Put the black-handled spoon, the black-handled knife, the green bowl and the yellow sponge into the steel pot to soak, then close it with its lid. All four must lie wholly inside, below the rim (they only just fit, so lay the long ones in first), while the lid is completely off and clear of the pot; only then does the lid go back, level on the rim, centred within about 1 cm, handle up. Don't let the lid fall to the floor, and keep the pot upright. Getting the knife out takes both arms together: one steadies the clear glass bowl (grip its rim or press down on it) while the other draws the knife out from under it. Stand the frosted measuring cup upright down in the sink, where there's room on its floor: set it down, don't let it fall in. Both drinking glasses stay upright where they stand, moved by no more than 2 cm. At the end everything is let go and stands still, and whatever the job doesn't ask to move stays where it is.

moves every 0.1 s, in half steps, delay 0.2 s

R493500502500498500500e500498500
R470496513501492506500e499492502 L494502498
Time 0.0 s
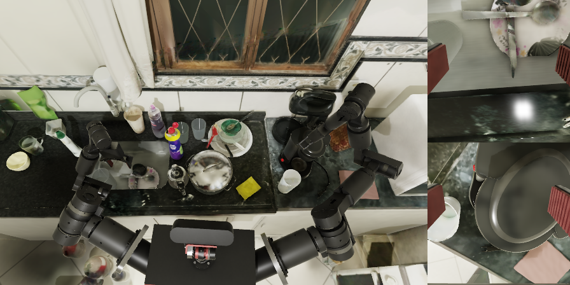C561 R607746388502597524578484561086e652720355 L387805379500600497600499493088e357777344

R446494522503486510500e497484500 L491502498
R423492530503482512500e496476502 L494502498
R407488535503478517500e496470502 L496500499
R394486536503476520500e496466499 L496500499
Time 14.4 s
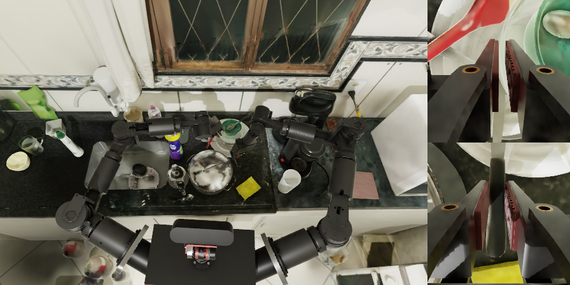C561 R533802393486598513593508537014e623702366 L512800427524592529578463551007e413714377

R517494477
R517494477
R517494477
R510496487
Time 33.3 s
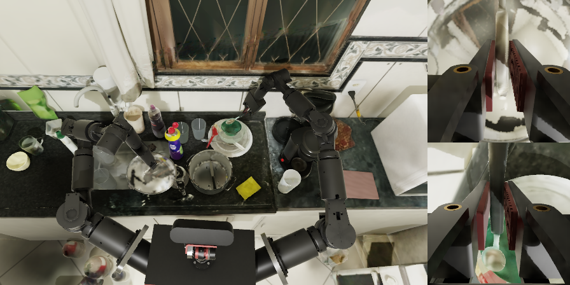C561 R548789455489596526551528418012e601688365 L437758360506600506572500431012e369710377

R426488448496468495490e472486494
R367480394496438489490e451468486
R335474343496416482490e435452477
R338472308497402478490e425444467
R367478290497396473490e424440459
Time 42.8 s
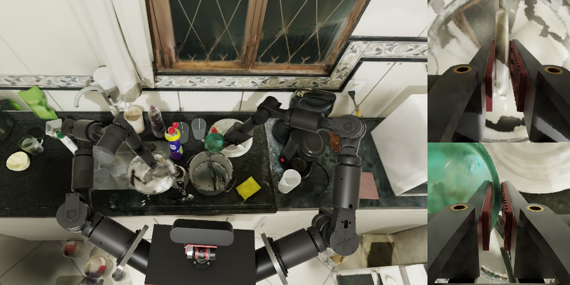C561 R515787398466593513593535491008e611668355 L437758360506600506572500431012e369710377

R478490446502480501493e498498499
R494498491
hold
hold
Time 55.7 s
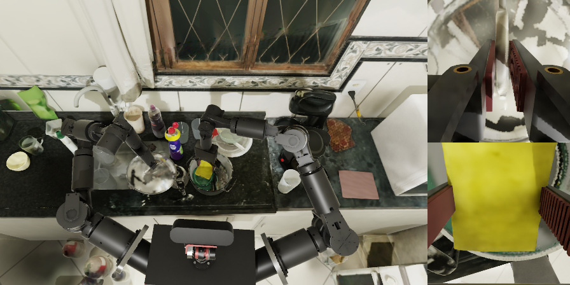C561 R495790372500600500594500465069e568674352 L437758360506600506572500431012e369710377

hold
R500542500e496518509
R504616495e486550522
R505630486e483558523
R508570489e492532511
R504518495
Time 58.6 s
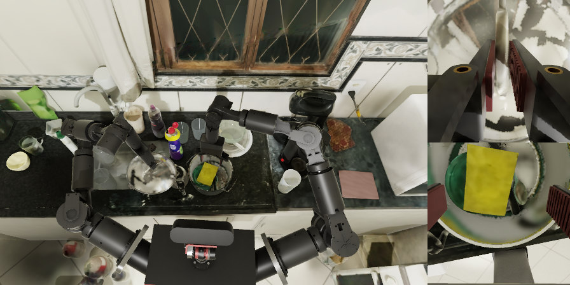C561 R501778374500600500598500478084e578667351 L437758360506600506572500431012e369710377

R523486522e519492501
R584450575504500498500e565476503
R660412623507502498500e619462501
R716392632e655458493
R733396605499506502500e663466478
R704420567496506502500e639482473
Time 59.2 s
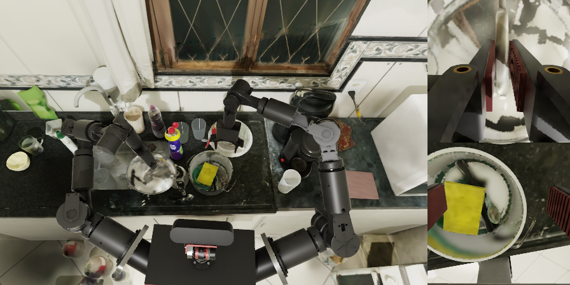C561 R530763394502600502598499481084e595663351 L437758360506600506572500431012e369710377

R635452533496506505500e593492479
R554482510e540498490
R509496502
hold
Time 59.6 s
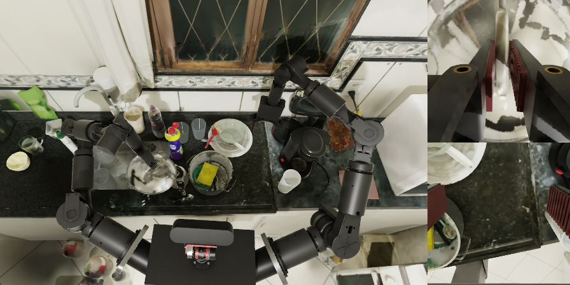C561 R561752403501600499597499477084e616659347 L437758360506600506572500431012e369710377

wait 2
L516502499500502497490e504498501
L559512501499506494490e521492505
L611528508498512489490e544486508
L653540516502518484490e560482510
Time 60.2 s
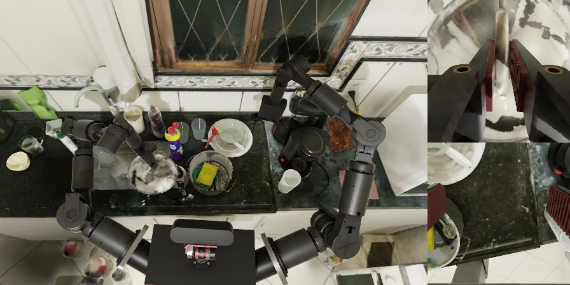C561 R561752403501600499597499478084e616659347 L442760361508600506571498430012e372709378

L673550526507520483490e573476509
L677556534512524484490e581474505
L667558539516526485490e579474501
L645552540520524487490e571478498
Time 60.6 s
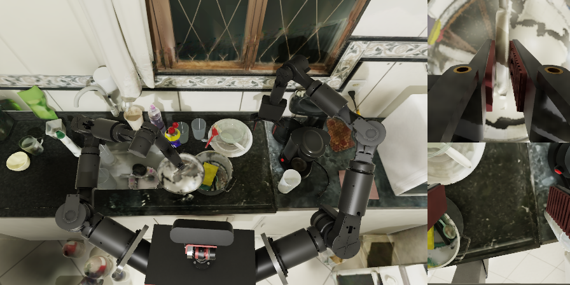C561 R561752403501600499597499478084e616659347 L472768364520598507560493421012e382706379

L608542535519520491490e557482497
L563526522511514496490e535490496
L524510508504506498490e514496498
L504500501
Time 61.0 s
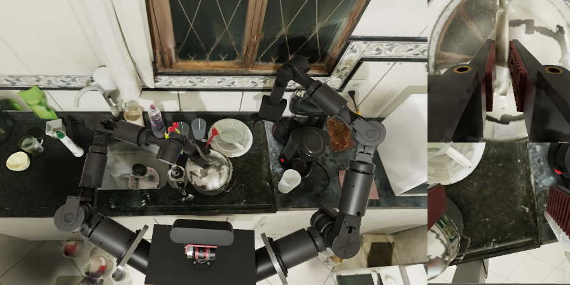C561 R561752403501600499597499478084e616659347 L499778372530594514546499411012e395702379

hold
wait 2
L500512503
L501524508
L500524507
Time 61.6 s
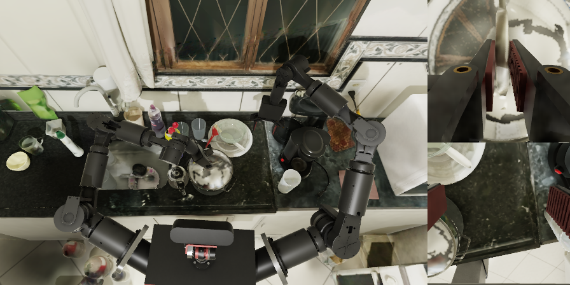C561 R561752403501600499597499478084e616659347 L501779373531594515544500410012e396702379

L498518506
L501514506
L495508494
L487506480
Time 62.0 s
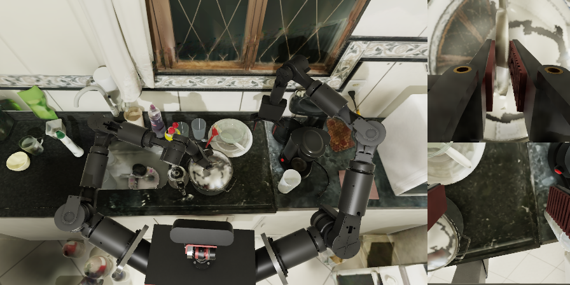C561 R561752403501600499597499478084e616659347 L501783374531594515544500410012e396704379

L491504486
L508502496
L521500498
L517500497e522512501
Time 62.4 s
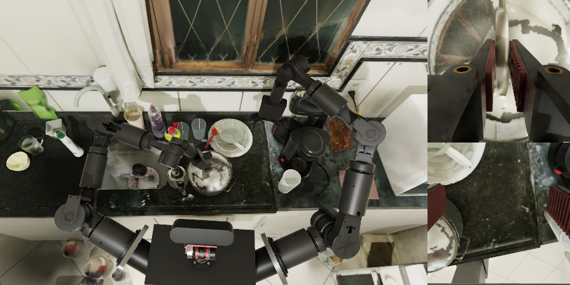C561 R561752403501600499597499478084e616659347 L500784372530594515544500410012e395704379

L502502507e503516502
L492504514
L493502512
L496502502
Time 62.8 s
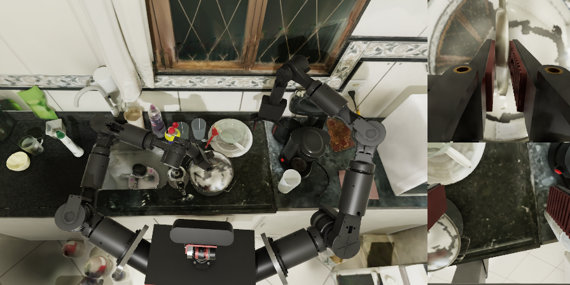C561 R561752403501600499597499478084e616659347 L502785372530594515544500410012e397706379

L499506492
L499504494500500500519
L498502499500500500519
L500500500500500500516
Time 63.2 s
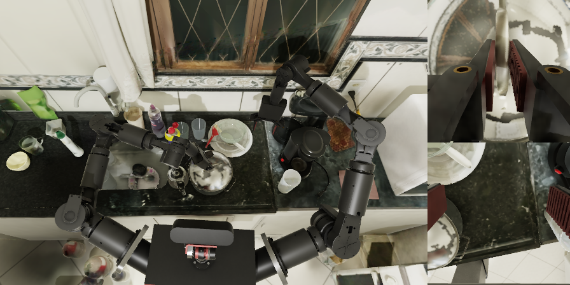C561 R561752403501600499597499478084e616659347 L501785373531594515544500410013e396706379

hold
hold
hold
hold
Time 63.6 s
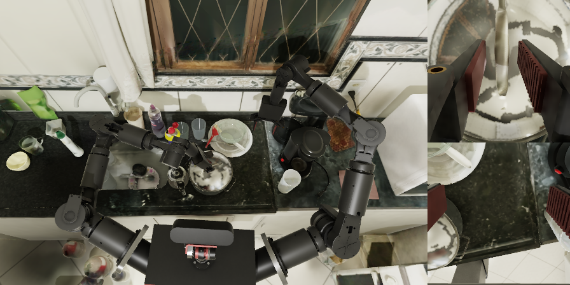C561 R561752403501600499597499478084e616659347 L502785372531594515544500410029e396706379

L500488500500500500540
L500476500500500500540
L500470500500500500540
L500470500500500500526
L502470501500500500514
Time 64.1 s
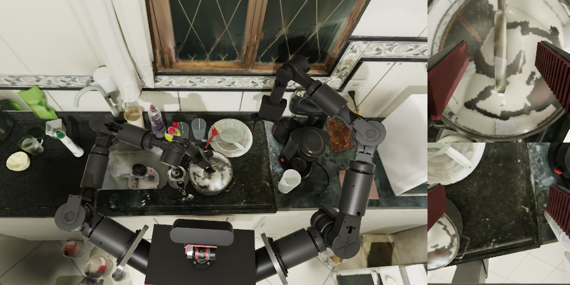C561 R561752403501600499597499478084e616659347 L501782372531594515544500410066e396705379

L502480501500500500506e506500499
L500492500e504506501
hold
hold
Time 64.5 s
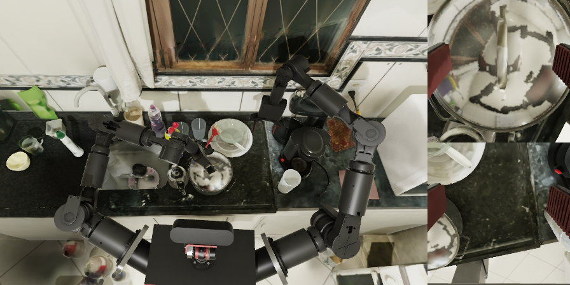C561 R561752403501600499597499478084e616659347 L501777373531594515545500411084e397703379

hold
L513500500e508500499
L546506502500500493500e524500498
L592514501503502485500e540504497
L627520500505506479500e558506493
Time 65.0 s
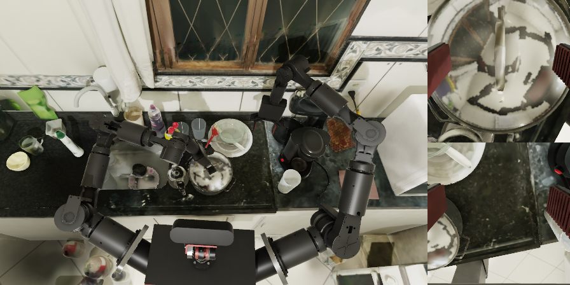C561 R561752403501600499597499478084e616659347 L506777373533593515544499410084e400704379

L654522494506510475500e571508488
L668522488507512473500e582508483
L671522477510516473500e587510477
L666520464513520472500e585512473
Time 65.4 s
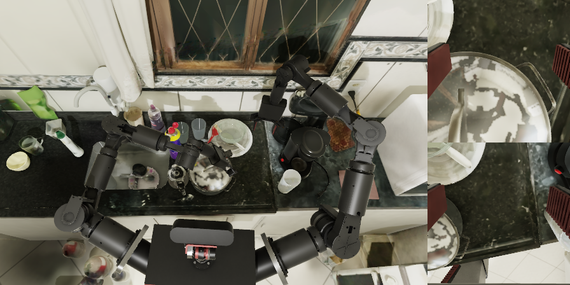C561 R561752403501600499597499478084e616659347 L532780372548586516539495408084e410705377

L652518453513524475500e580514469
L632516446511526478500e573514469
L606512444510522483500e561512471
L577510450510518487500e545508476
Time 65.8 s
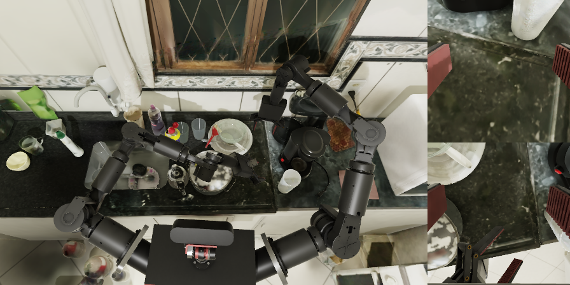C561 R561752403501600499597499478084e616659347 L569784363568572513522497403084e428708371

L543508465505512494500e526506485
L514504488e509502494
hold
hold
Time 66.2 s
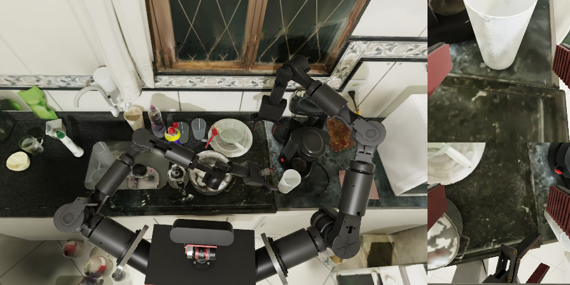C561 R561752403501600499597499478084e616659347 L579785356573567510514500401084e436709367

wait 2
L515524496499500502500e520498487
L550566500498502503500e562490456
L578572513500500500500e590486429
L569538521502498497500e574490437
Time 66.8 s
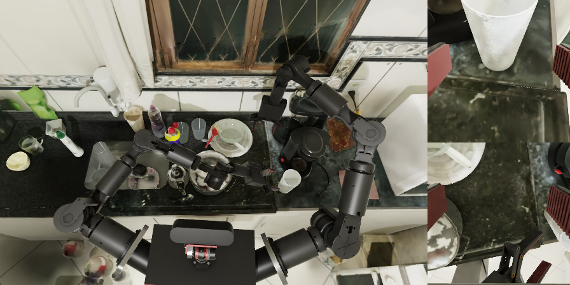C561 R561752403501600499597499478084e616659347 L584792356573568508513499401084e440708364

L534510511e533496469
L509502502
hold
hold
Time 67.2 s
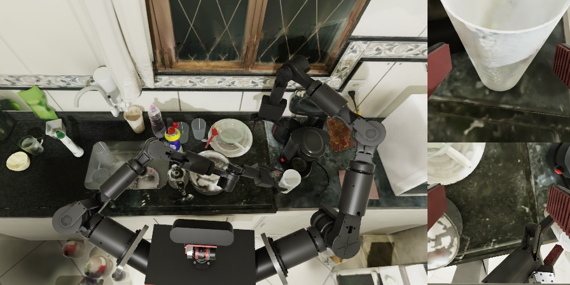C561 R561752403501600499597499478084e616659347 L593797359574567510514500401084e451707355

hold
L509508502
L519516501
L514512498
L513514500
L519518501
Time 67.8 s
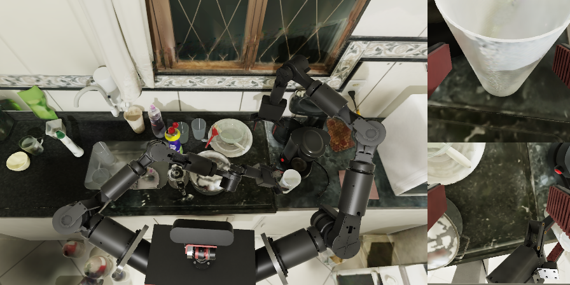C561 R561752403501600499597499478084e616659347 L596798359574567510514500401084e453710353

L520520500
L517518500
L517516500
L516516499
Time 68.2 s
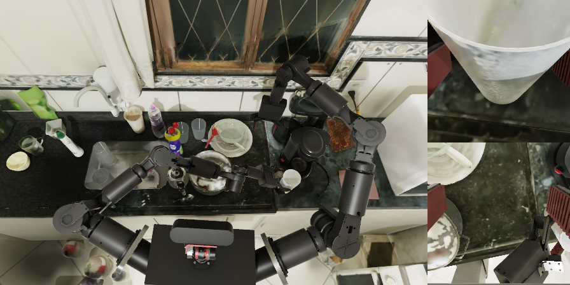C561 R561752403501600499597499478084e616659347 L599802360574567510513501401084e456715350

L513516500
L513512500
L507508498500500500495
L501502498500500500495
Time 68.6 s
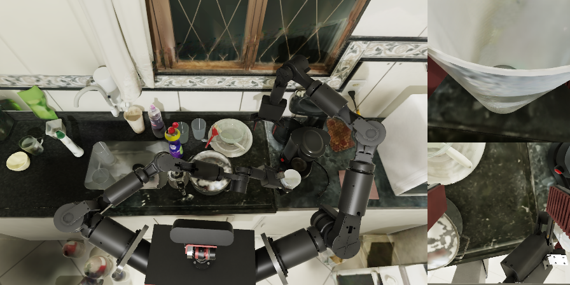C561 R561752403501600499597499478084e616659347 L602804360574567510513501401084e458719348

L500500500500500500495
L500500500500500500495
L500500500500500500495
L500500500500500500495
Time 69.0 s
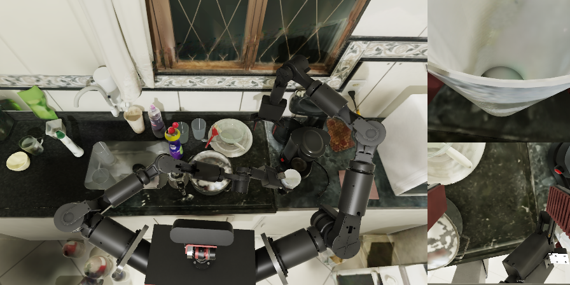C561 R561752403501600499597499478084e616659347 L603805360574567510513501401079e458720347

L500500500500500500495
L500500500500500500495
L500500500500500500495
L500488500500500500508
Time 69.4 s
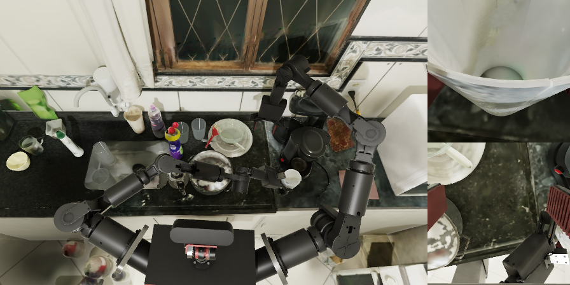C561 R561752403501600499597499478084e616659347 L603805360574567510513501401077e458720347

L500476500
L500472500
L499470502
L500470503
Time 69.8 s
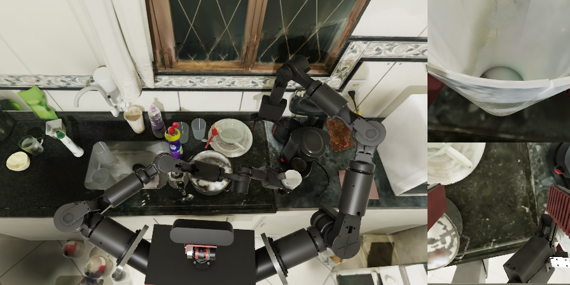C561 R561752403501600499597499478084e616659347 L603803359574567510512501401077e458719347

L502482501
L500494500
hold
hold
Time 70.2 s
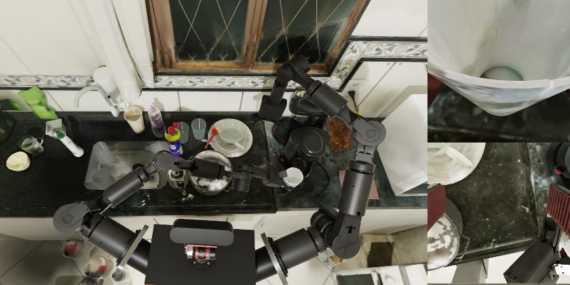C561 R561752403501600499597499478084e616659347 L603798359574567510513501401077e457716348

hold
L492500501499500502500e495500506
L469504505494502505500e479496525
L441504506488504509500e456492550
L413494503484508511500e429492569
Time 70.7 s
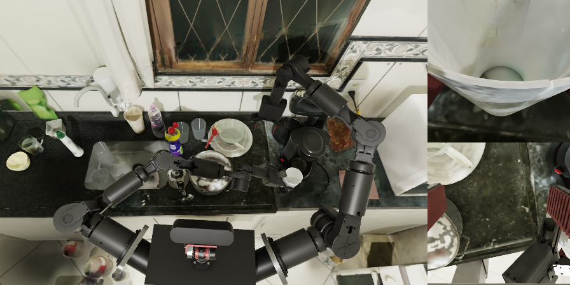C561 R561752403501600499597499478084e616659347 L600798360573568508512500401077e454715352

L390472494483516510500e403490585
L372444488481520506500e377490588
L357416481486526502500e357494586
L342392478494532495500e341496574
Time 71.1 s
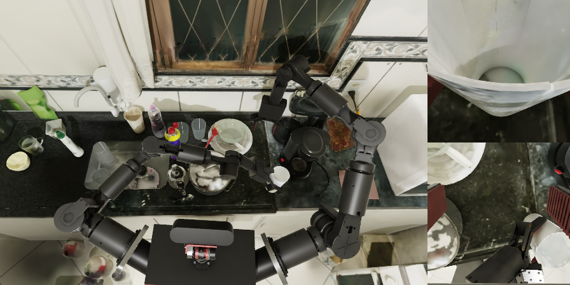C561 R561752403501600499597499478084e616659347 L578793358567574492500489401077e436713366

L330376474500536490500e327498559
L320374474508536489500e325498538
L316382476518536486500e327498519
L321404477524534488500e337500502
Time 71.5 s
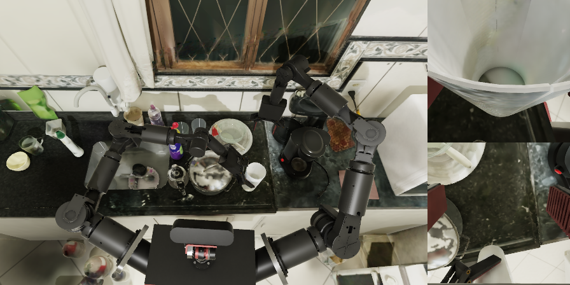C561 R561752403501600499597499478084e616659347 L542769351566571474472491405077e403713378

L336430476527530490500e360498488
L364452479526524492500e384498482
L396472486521518495500e414498481
L438486494513510500500e450498488
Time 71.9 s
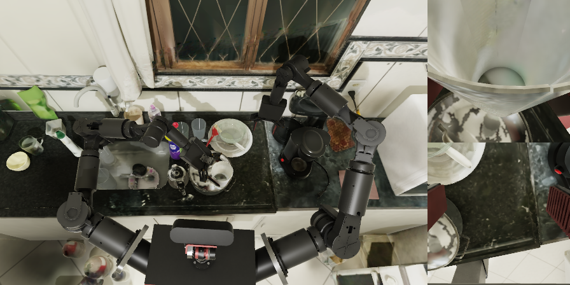C561 R561752403501600499597499478084e616659347 L508753345565571472450512415077e376712379

L477494498e482500494
L496498499
hold
hold
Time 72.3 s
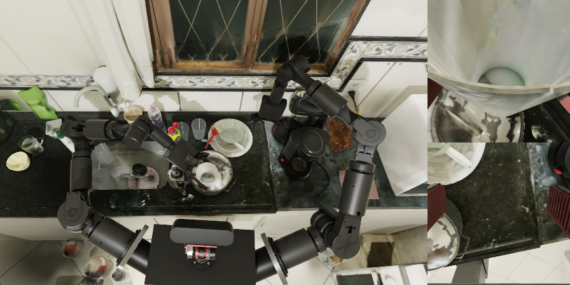C561 R561752403501600499597499478084e616659347 L500751344564572473446517418077e367712376

hold
L495502504498498499500e488504496
L482510511492496497500e464512488
L462520524486492495500e433518476
L444530536479486495500e407520458
L427536545476480492500e387518441
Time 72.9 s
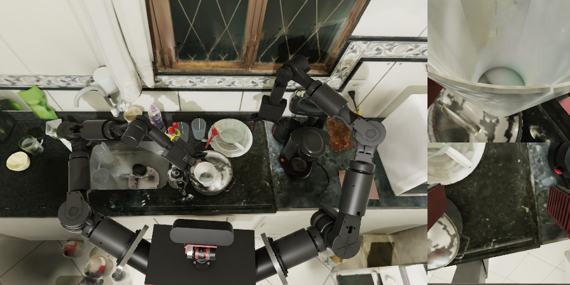C561 R561752403501600499597499478084e616659347 L496753346566569471448514416077e359714373

L412542555474472491500e373508419
L399548562476466492500e372490400
L389550570479462495500e380468386
L379552572484458498500e398448380
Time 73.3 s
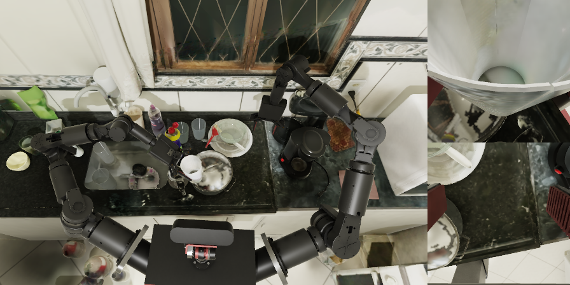C561 R561752403501600499597499478084e616659347 L480761357576559472464503407077e336714358

L374554573489454502500e416430375
L369554570492454507500e439414380
L369550563496458512500e464408394
L378544554500464513500e484410411
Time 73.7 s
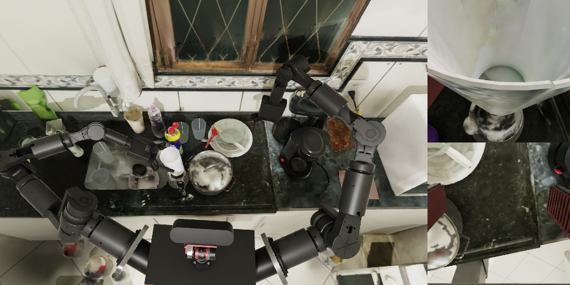C561 R561752403501600499597499478084e616659347 L455771371582557492493496400077e319703335

L395534544502470511500e497422430
L419528529499476512500e504436451
L449520515498486509500e506462472
L479506505502494504500e502484487
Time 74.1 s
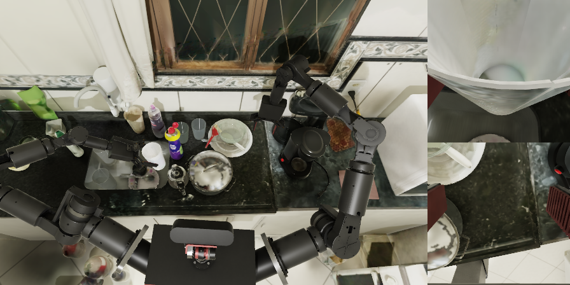C561 R561752403501600499597499478084e616659347 L436778380578563508513497401077e315689320

L494500501
hold
hold
hold
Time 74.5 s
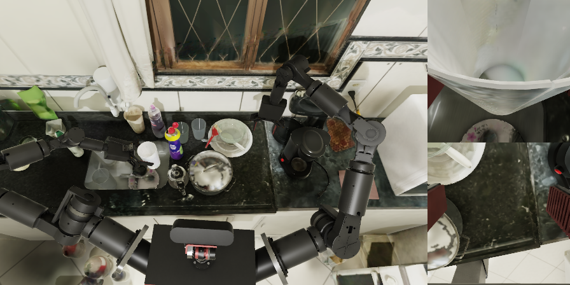C561 R561752403501600499597499478084e616659347 L432779381575565512518498402077e315685317

L500508510498498499500e498508509
L498530533498492499500e498522523
L494560562500482497500e499538539
L491590580500474497500e501554553
L487618588498470499500e504570562
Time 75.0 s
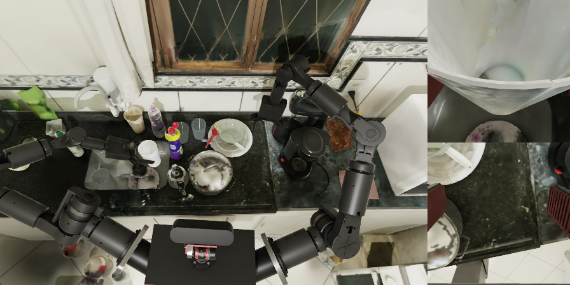C561 R561752403501600499597499478084e616659347 L431785389575564518525497403077e316690321

L484638583498470499500e508584566
L480654567499470502500e514592562
L477660548496472505500e518594556
L483646530499478504500e521588545
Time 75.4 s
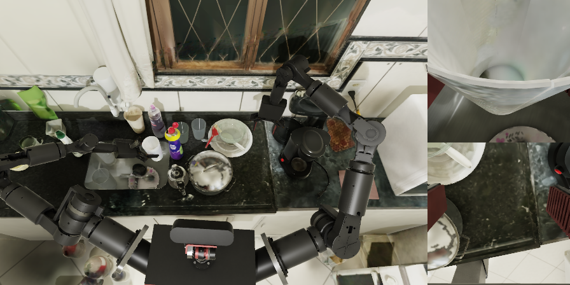C561 R561752403501600499597499478084e616659347 L427812408569564535547498412077e317705333

L489626514501482506500e521578535
L492598501501488506500e520558527
L497556500499492502500e512536514
L501522498e505514506
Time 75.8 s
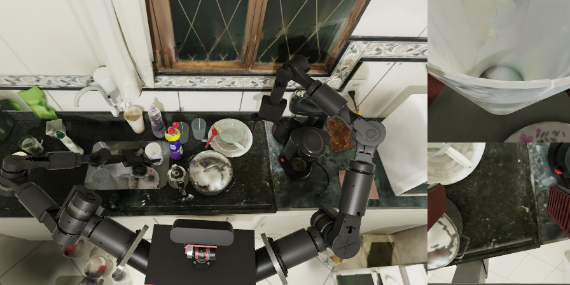C561 R561752403501600499597499478084e616659347 L423837412561566543558500419077e320719340

L501506498
hold
hold
hold
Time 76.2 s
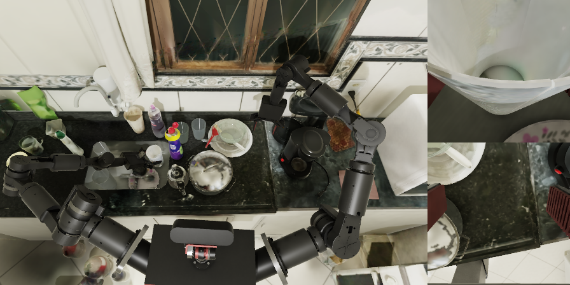C561 R561752403501600499597499478084e616659347 L423842412560567545560500420077e322723342

L500500500500500500514
L500500500500500500510
L500500500500500500507
hold
hold
